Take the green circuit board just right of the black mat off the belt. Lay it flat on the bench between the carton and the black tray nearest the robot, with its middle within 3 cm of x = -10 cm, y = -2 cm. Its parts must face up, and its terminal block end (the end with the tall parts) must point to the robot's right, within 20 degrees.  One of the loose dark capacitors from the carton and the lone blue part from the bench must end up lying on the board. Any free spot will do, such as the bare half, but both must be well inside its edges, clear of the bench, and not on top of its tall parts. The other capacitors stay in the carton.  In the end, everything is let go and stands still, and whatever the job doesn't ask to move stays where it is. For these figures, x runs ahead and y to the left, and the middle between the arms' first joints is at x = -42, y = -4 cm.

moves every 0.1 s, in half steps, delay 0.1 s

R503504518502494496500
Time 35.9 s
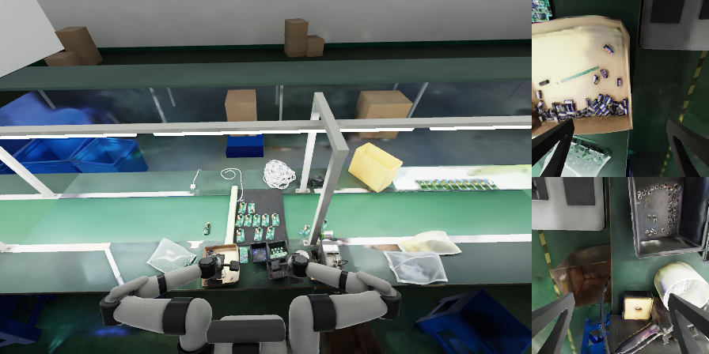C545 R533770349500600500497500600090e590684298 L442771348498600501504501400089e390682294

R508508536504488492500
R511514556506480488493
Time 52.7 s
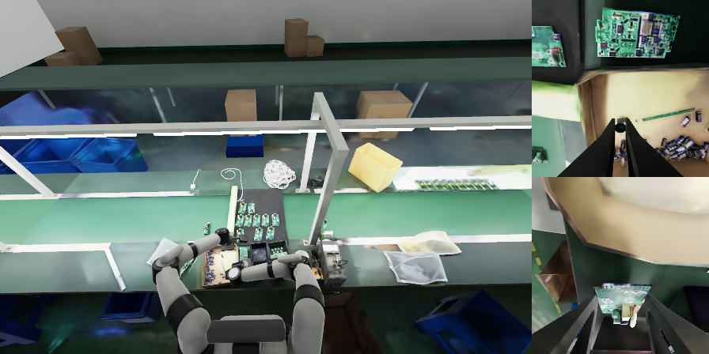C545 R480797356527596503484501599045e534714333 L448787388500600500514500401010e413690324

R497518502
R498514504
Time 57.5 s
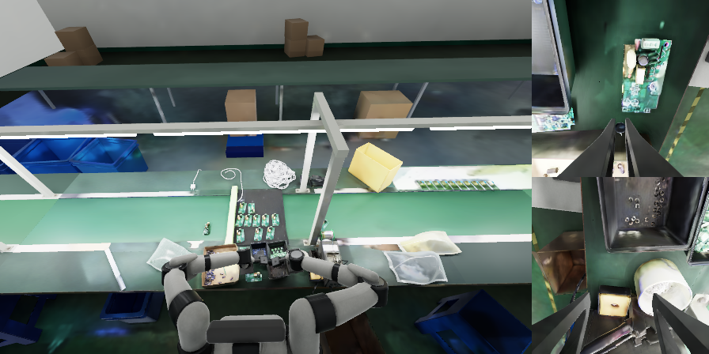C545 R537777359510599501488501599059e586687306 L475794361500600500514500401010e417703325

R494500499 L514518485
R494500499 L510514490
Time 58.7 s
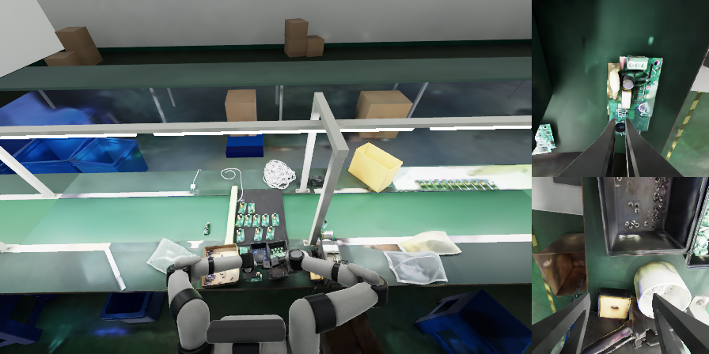C545 R535777359509600501488500599059e586686306 L478801358500600500515500401010e419708325

L504498502
R503502498 L504498502
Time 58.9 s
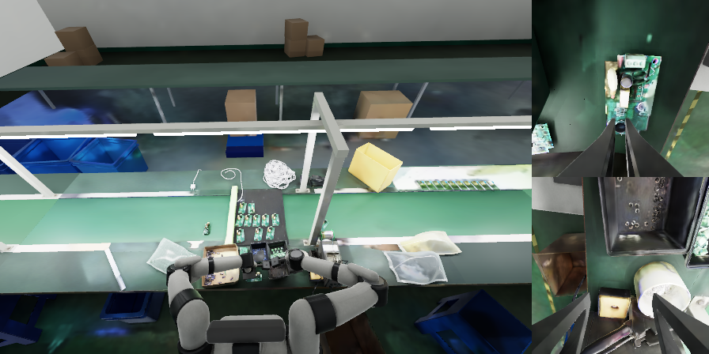C545 R535776359509600501488500599059e586686306 L478801357500600499514499401010e419707325

hold
hold
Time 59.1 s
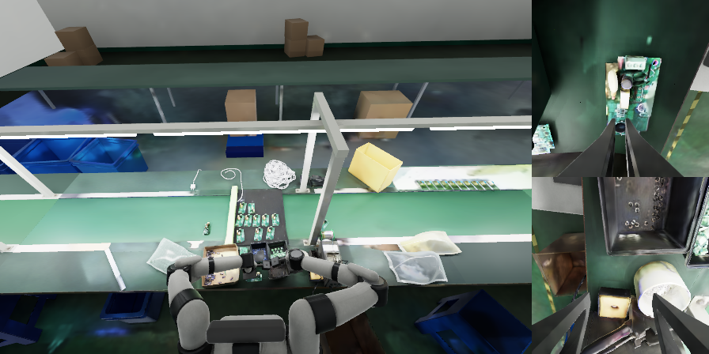C545 R536777359509600501488500599059e586686306 L478801358500600500514500401010e419707325

hold
hold
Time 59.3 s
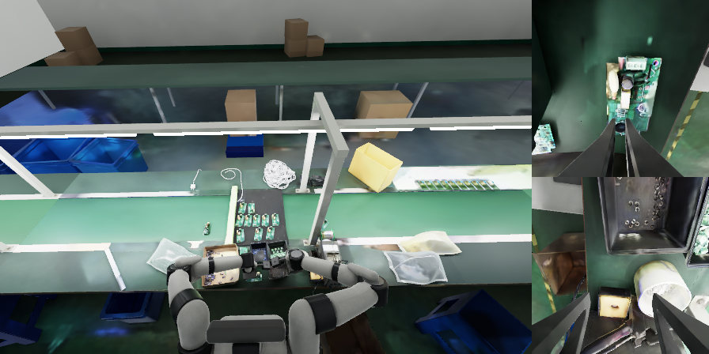C545 R536777359509600501488500599059e586686306 L478800358500600500514500401010e419707326

hold
L495504496
L491508494
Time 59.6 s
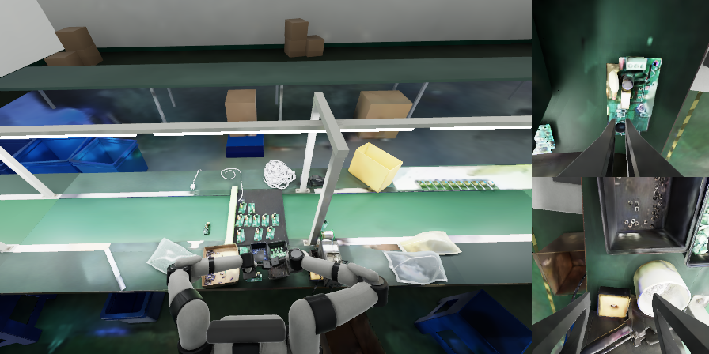C545 R536776359509600501488500599059e586686306 L478800358500600500514500401010e419707326

L490512493
L489514495
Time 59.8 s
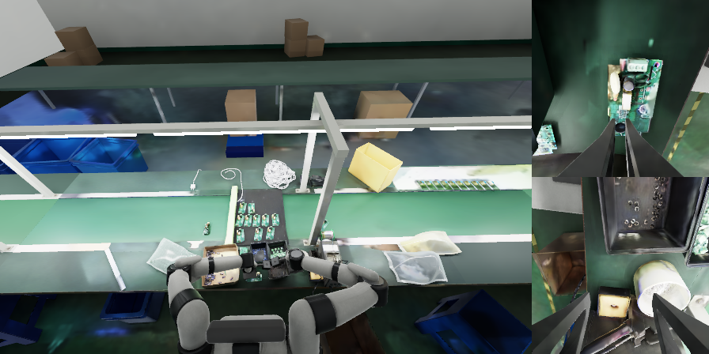C545 R536776359509600501488500599059e586686306 L478801358501600501514500401010e419707325

L493512497
L495512496
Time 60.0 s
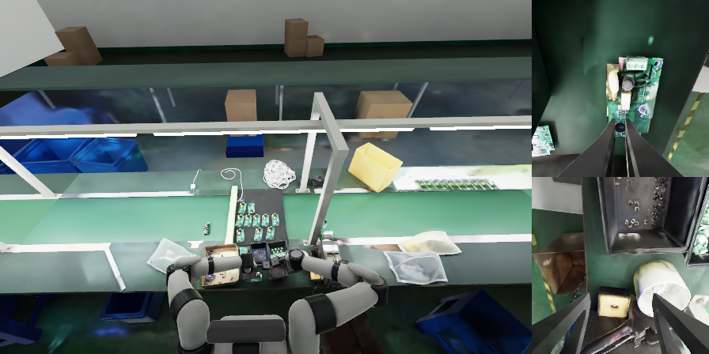C545 R536776359509600501488500599059e586686306 L478801358501600500514500401010e419707325

L497508495
L496506498
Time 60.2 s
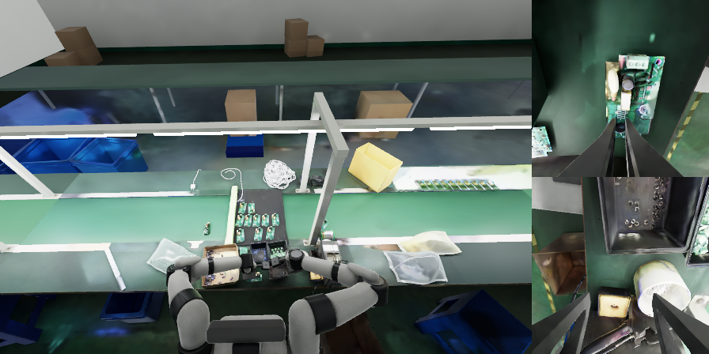C545 R536776359509600501488500599059e586686306 L477802358501600500515500401010e419708325

L497504500500502500514
L497504500500500500514
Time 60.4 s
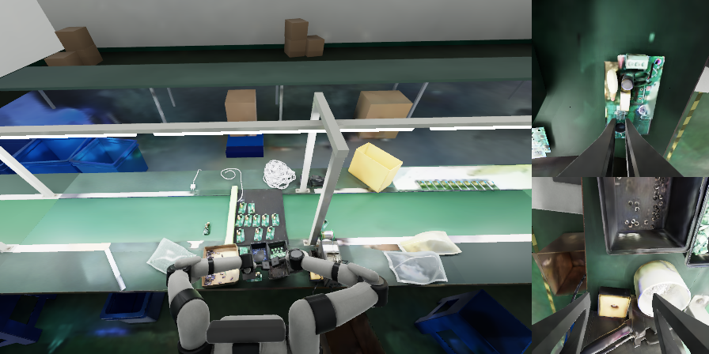C545 R536776359509600501488500599059e586686306 L477802358501600500514500401011e419708325

L496504498501500502510
L496502498
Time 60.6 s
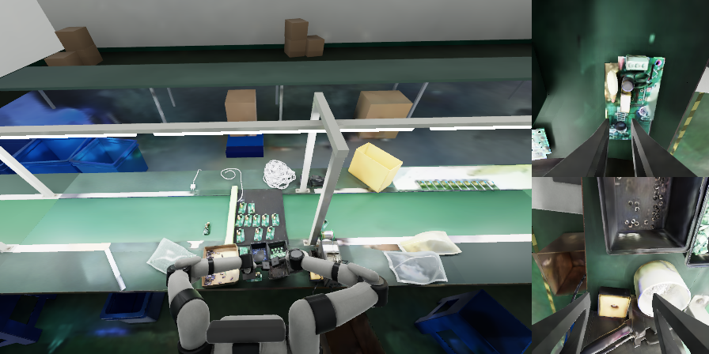C545 R536776359509600501488500599059e586686306 L478803358501600500514500401021e419708325

hold
hold
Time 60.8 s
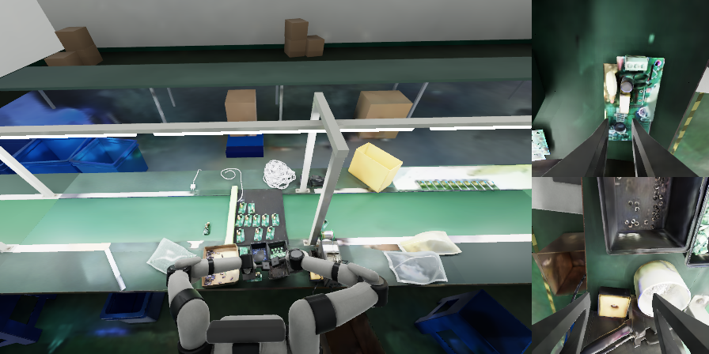C545 R536776359509600501488500599059e586686306 L478803357501600500514500401022e419708325

hold
L488482501500504500500
L480464502500508500500
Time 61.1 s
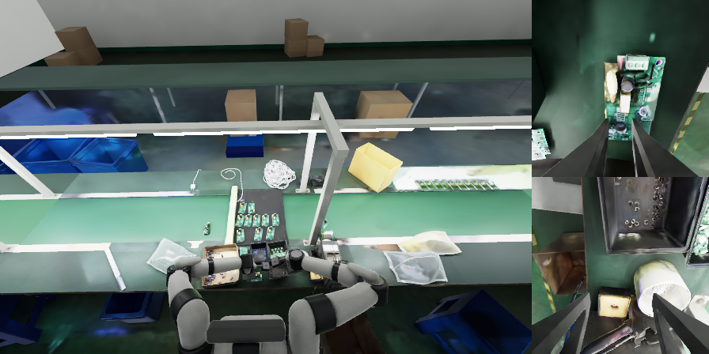C545 R536776359509600501488500599059e586686306 L477803357500600500514500401022e418707325

L465436506500514500500
L458418513500518500500
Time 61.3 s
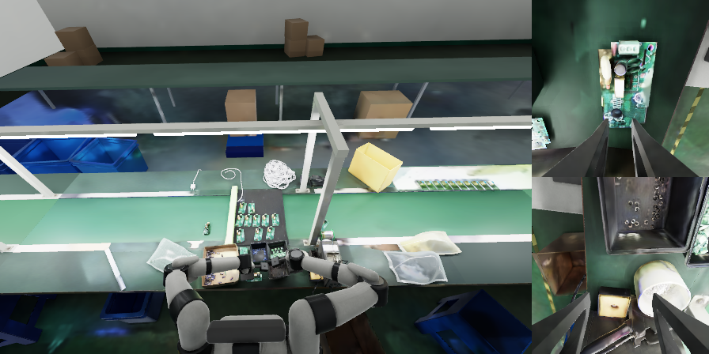C545 R536776359509600501488500599059e586686306 L475799357500600500510500401022e416703324

L448428513501518502506
L444446515503518500506
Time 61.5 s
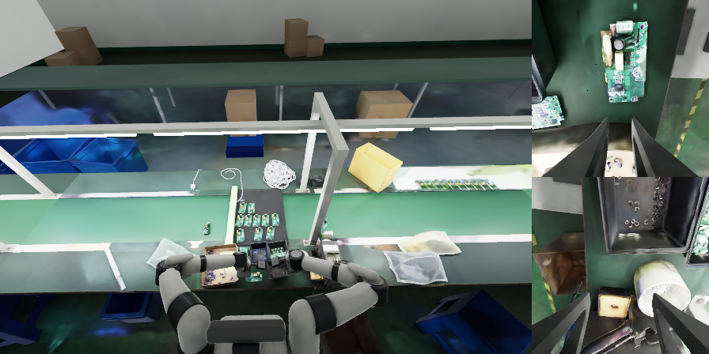C545 R536776359509600501488500599059e586686306 L471791358500600500503500400023e413694323

L437480508500522500500
L427504505498524501500
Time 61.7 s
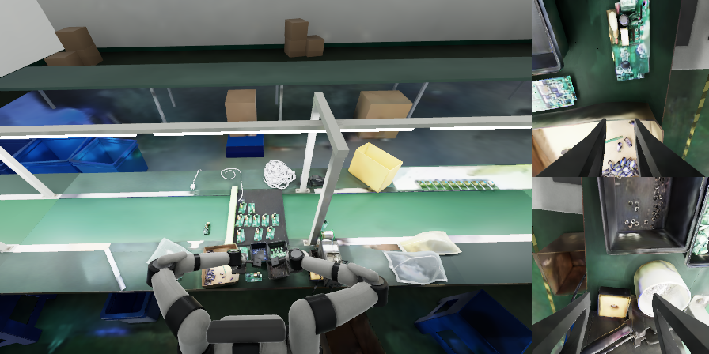C545 R536776359509600501488500599059e586686306 L466787359501600501496501400027e410687320

L449506504498514501500
L447512506498512501500
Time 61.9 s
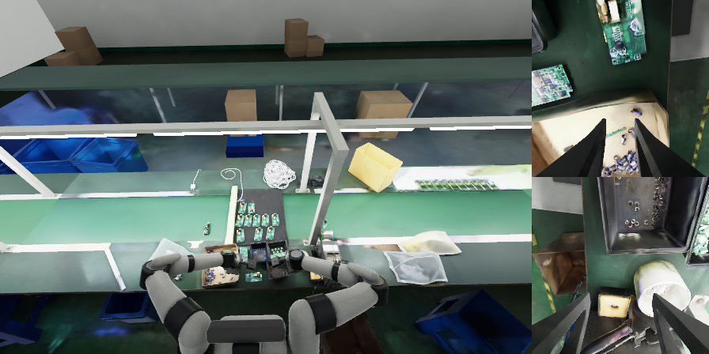C545 R536776359509600501488500599059e586686306 L461788359501600500488500401027e408684317

L445518510500520500500
L427524508498520501500
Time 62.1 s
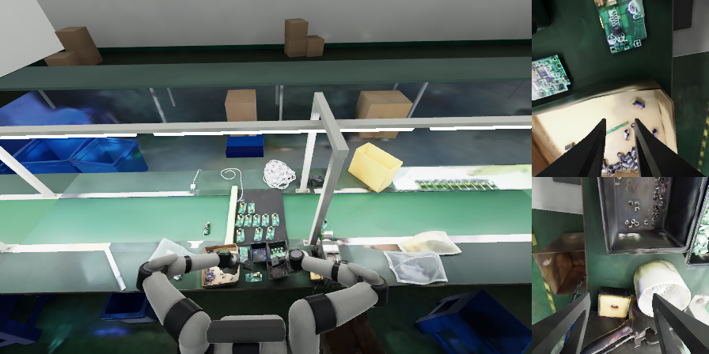C545 R536776359509600501488500599059e586686306 L456789360501600501482501402027e406682315

L431524503498516501500
L447516506500516500500
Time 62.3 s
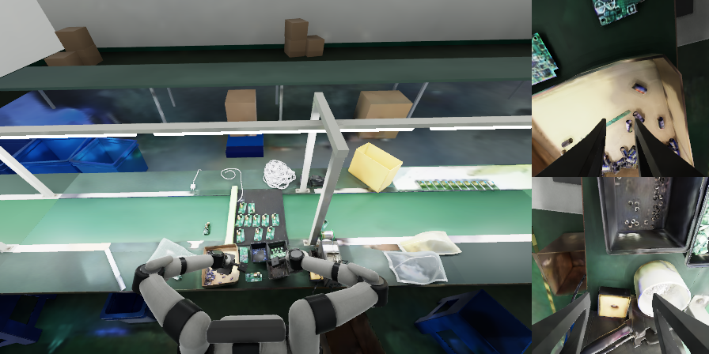C545 R536776359509600501488500599059e586686306 L448792361501600501475501403027e405682313

L458514500498514501500
L466512500498510501500
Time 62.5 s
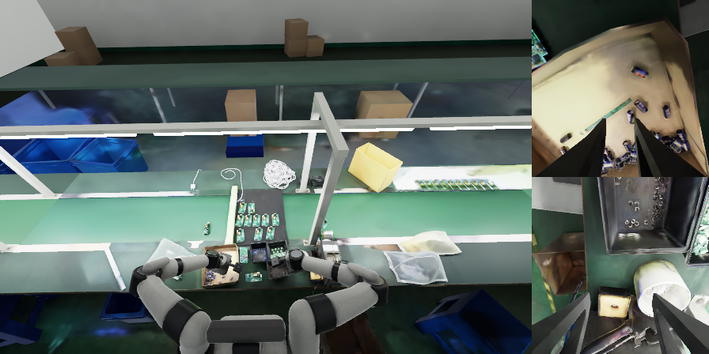C545 R536776359509600501488500599059e586686306 L444794362501600501470501405027e404681312

L479508498498506501500
L483510497497504500500
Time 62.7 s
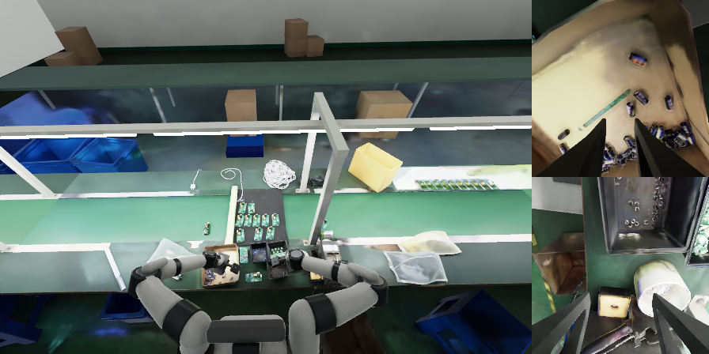C545 R536776359509600501488500599059e586686306 L441794363500600502467502406027e403681311

L485512496497504500500
L483514497498504501500
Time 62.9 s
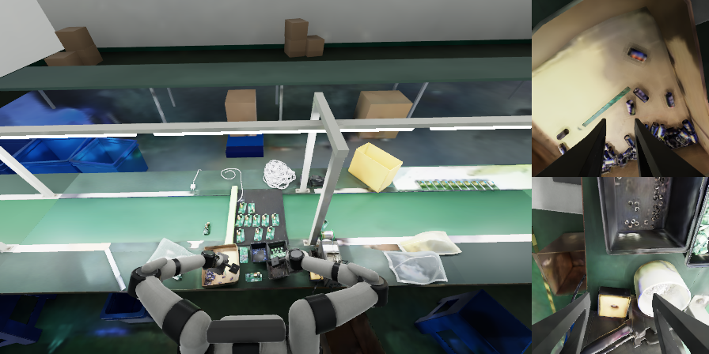C545 R536776359509600501488500599059e586686306 L440795363501600501465501406027e403681311

L488510497
L492508496
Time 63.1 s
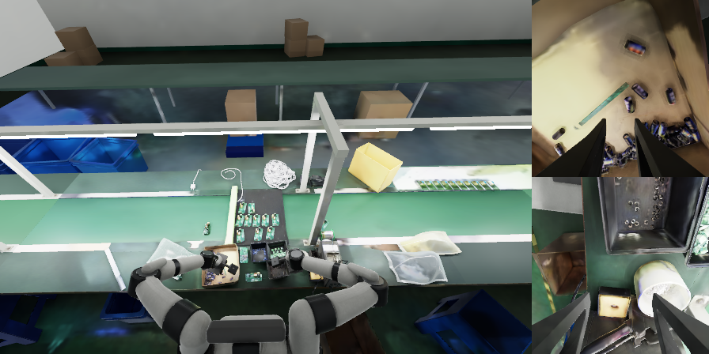C545 R536776359509600501488500599059e586686306 L438796363500600501464501407027e403682311

L497508495
L498512497
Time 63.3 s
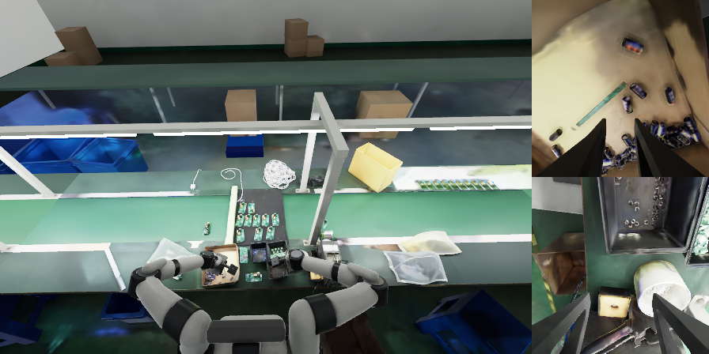C545 R536776359509600501488500599059e586686306 L438797362500600501464501407027e403682311

L500514497
L502512499
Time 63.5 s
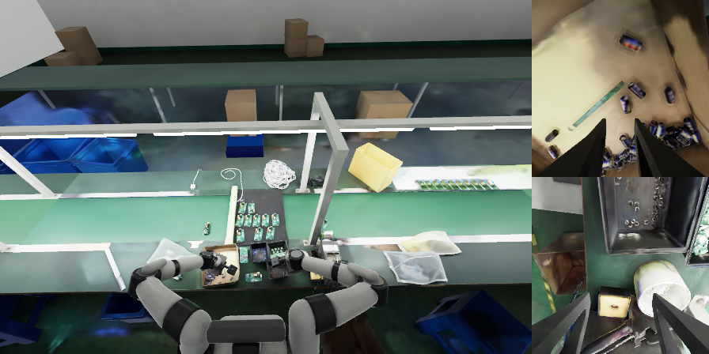C545 R536776359509600501488500599059e586686306 L437798362500600501464500407027e403683311

L506506501
L506502501
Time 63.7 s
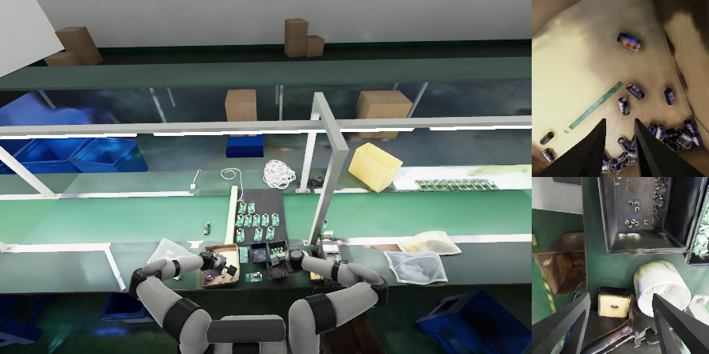C545 R536776359509600501488500599059e586686306 L436799362499600500465500406027e403683311

L506500501
L506500501
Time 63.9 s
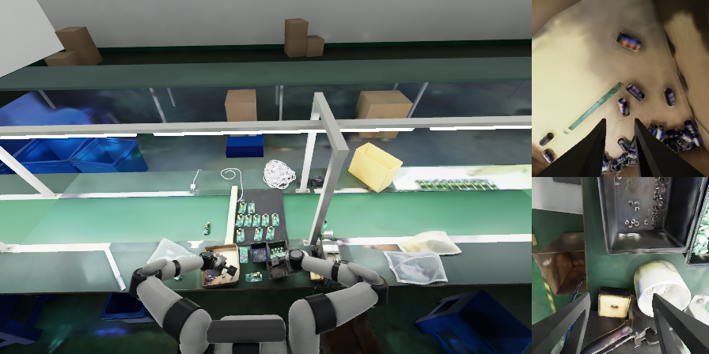C545 R536776359509600501488500599059e586686306 L436799362499600500465500406027e403684311

L507498503
L504498502
hold
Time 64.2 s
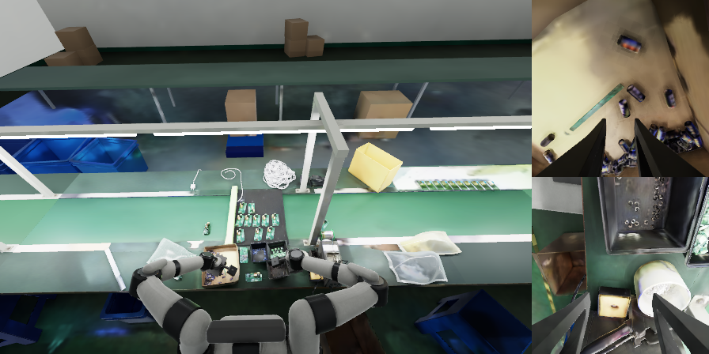C545 R536776359509600501488500599059e586686306 L437799362500600500464500407027e403684311

hold
hold
